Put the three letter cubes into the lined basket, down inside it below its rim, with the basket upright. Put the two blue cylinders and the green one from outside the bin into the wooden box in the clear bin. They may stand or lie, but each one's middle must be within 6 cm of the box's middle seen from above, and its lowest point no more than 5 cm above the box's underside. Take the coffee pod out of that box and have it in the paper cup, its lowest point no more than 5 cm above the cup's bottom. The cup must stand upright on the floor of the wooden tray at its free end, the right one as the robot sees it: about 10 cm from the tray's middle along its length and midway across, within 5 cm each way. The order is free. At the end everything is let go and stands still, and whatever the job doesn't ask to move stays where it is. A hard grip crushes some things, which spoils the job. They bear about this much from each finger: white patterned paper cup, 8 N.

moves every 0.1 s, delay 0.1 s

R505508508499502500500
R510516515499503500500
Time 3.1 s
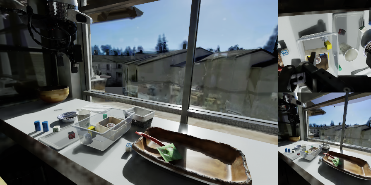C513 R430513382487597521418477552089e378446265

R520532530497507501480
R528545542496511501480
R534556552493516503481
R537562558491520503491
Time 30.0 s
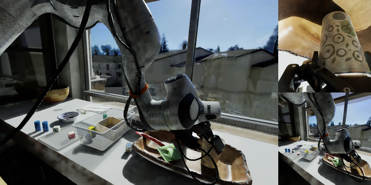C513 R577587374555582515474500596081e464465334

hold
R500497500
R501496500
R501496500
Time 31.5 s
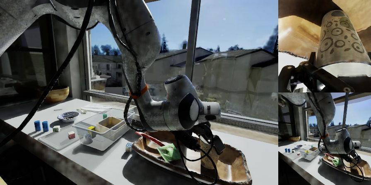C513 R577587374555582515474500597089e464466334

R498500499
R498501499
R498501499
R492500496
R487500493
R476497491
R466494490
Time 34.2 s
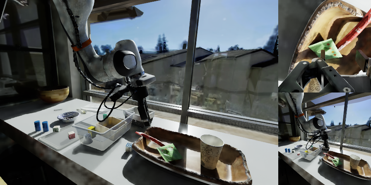C513 R505570392525597500512497599058e423435331

R444547525500516515500
R458559520499514513500
R477563514499509509500
R492562512499506505500
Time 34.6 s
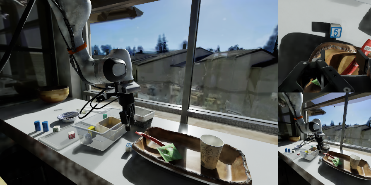C513 R489580396513599497525499597058e423436336

R502551512500503502500
R507540513
R508525513
R508514513
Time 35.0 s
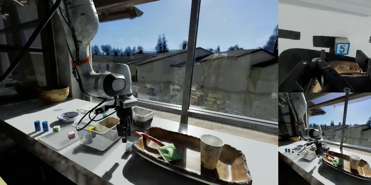C513 R487594396510599496528502596058e429442344

R507507512
R507504512
R506504511
R504504509
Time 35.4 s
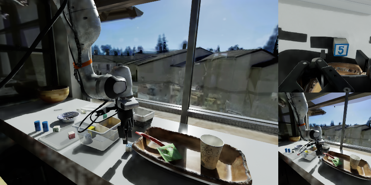C513 R488596397510599496528501596058e430443346

R502505507
R500504504
R500502502
hold
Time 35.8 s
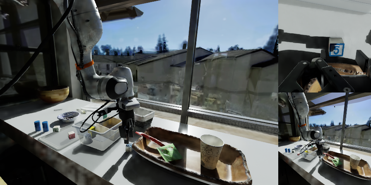C513 R489597399510599496529501596058e431445347

hold
R499498499
R499498499
R499498499
R499498499
R499498499
R499498499
R499498498
R501508498499500495500
R502517497497501489500
R502524495497501489500
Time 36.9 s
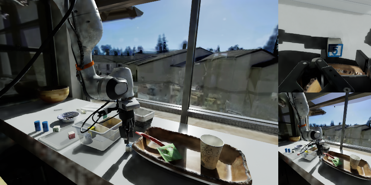C513 R490597400513599496528500596058e431446349

R501530496497502492500
R502527496498502496500
R506520495498501497500
R509513496499501497500
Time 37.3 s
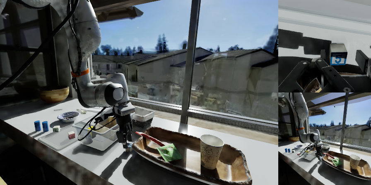C513 R488604399517598495529500596058e429448354

R509508498499501497500
R507506499
R505505500
R505505500499501498460
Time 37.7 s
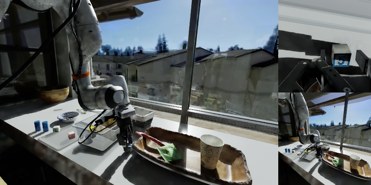C513 R489605398518598495529500596058e430449355

R505505500499501498460
R505505500499501498460
R505505500499501498460
R505504500499501498463
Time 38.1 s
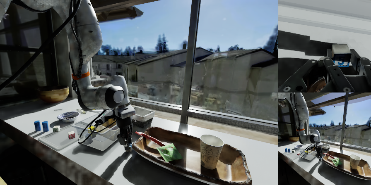C513 R489605398518598495529500596033e430450356

R504504500499501499471
R502504499499500499471
R501504499499500500471
R500504498
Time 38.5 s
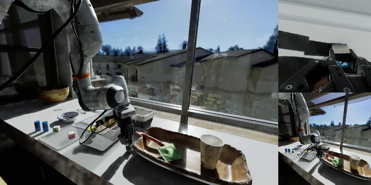C513 R490606399520598494530500596029e430450356

R500504498
R500504498
R500504498
R495490498
R491477497
R486451501
R481426503
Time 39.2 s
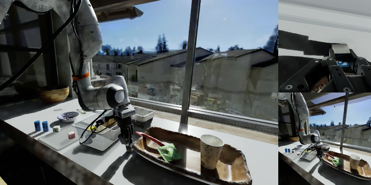C513 R490605399520598494529500596029e429449355

R479408518501503502490
R477401530502505504490
R481416549504508506490
R486436566505509507490
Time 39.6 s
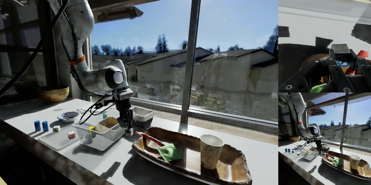C513 R488584407521598494532499595029e422441347

R493462581505510508490
R500482590505511509490
R505495596504512510490
R508502599504512510490
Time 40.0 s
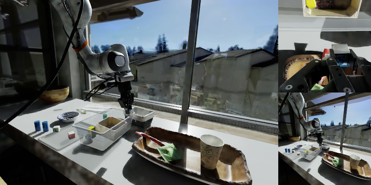C513 R487570429516599499541494591029e420441348

R509503602504512510490
R509501603505512510490
R509501602505511509490
R509502600505510509490
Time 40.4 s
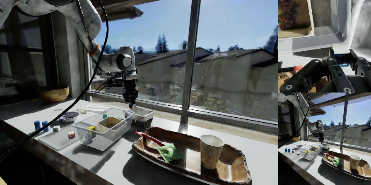C513 R491571460511599503554492584029e426457366

R508509587504507508490
R507515576503505508490
R505519554503503507490
R503519537503502507490
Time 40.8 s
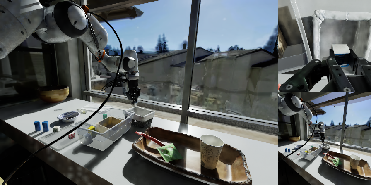C513 R493575479509600503559492581029e429473377

R501510522503501507490
R499499513503501507490
R496490508503500507490
R494486506502500507490
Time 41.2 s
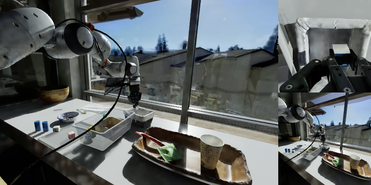C513 R495582485510599504560491580029e432486381

R492485504502500507490
R491487504502500507490
R494490503502500506490
R496493500501499504490
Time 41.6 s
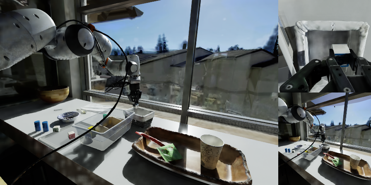C513 R494579487505600505561493579029e433486381

R498497499501498502490
R498499499
R498500498
R498500498
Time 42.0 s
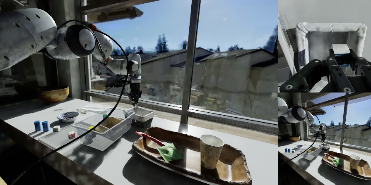C513 R494578487503600506561493579029e434486380

R499500498
R499500498
R499500498
R499499498
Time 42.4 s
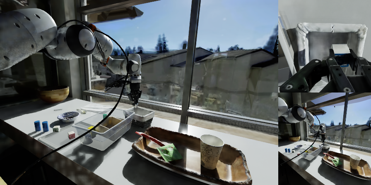C513 R494579487503600506560493580029e434486380

hold
hold
hold
hold
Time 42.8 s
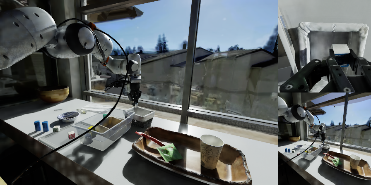C513 R493578486503600506560494580029e434485380

hold
hold
R502501500
hold
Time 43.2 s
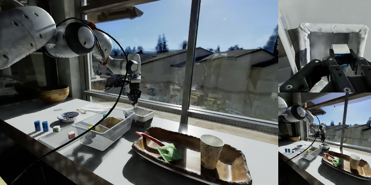C513 R493578487503600506560493580029e433485380

hold
R499514501496502495490
R495528502492504491490
R497547503492504491490
R500563504494503492490
R507561505497503494490
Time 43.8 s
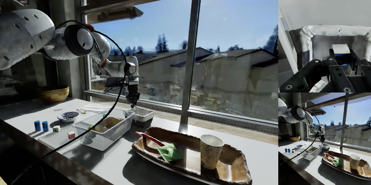C513 R490587486507600500560495580029e431489382

R514554505499503495490
R515536505500503496490
R512521506500502496490
R509509507501502497490
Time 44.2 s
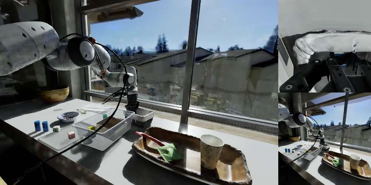C513 R491600485509600499560495579029e431497384

R508504506501502497490
R507503506500502498514
R507503504500502498508
R507504504500502498508
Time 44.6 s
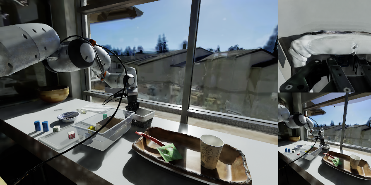C513 R491601486510600500560494580035e431498385

R506504503500502498500
R506504503
R504502504
R502499505
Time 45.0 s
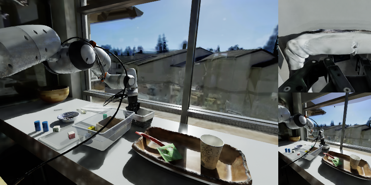C513 R493603485511599499561494579037e432500385

R500496505
R499495503
R498496500
R498498499
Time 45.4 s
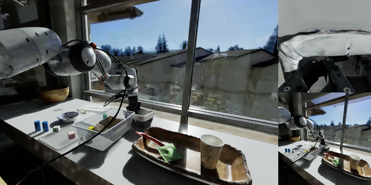C513 R493602487512599500562492578037e432502385

R495487496
R493474495
R489449494
R484428492
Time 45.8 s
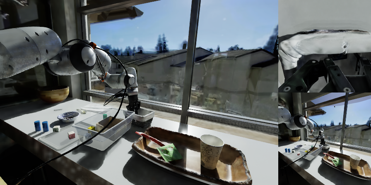C513 R494599488513599501562492578037e431500384

R466418484498496502522
R450417476497493502522
R429440465496488503520
R414462454496484503510
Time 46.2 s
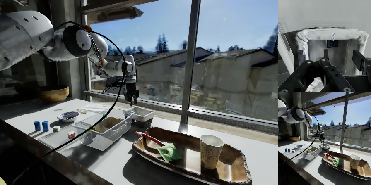C513 R488577489513599502560491580053e428485382

R406489447496481504500
R405506445497478504500
R407514442498477504500
R410516441499476503500
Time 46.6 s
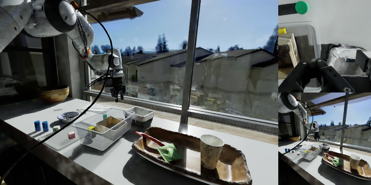C513 R462572482509600500546496589059e417466376

R412514440499475503500
R413511441500474503500
R414510442500474503500
R416509443501474503500
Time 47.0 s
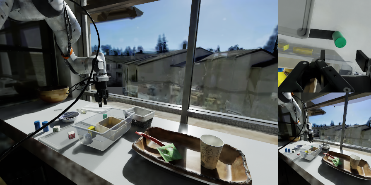C513 R432579470506600499522500598059e409454369

R417509443501475503500
R419510444501476503500
R420510445501477503500
R422511447501478503500
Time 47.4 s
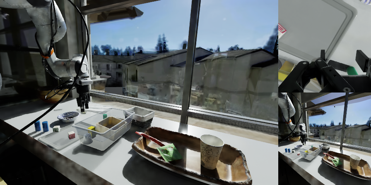C513 R408583460503600499501501600059e403449364

R426513450501480502500
R431516453501483502500
R445521459501487501500
R458525465501490501500
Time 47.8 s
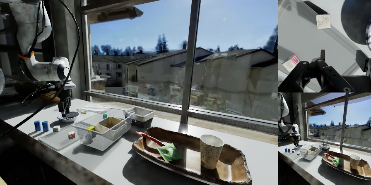C513 R383588449500600498482502598059e397446361

R478525475502494500500
R492526483
R501520489
R505513491
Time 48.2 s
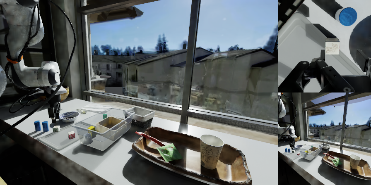C513 R373594443500600498475502597059e394447362

R506507493
R506503494
R507501494
R507501494
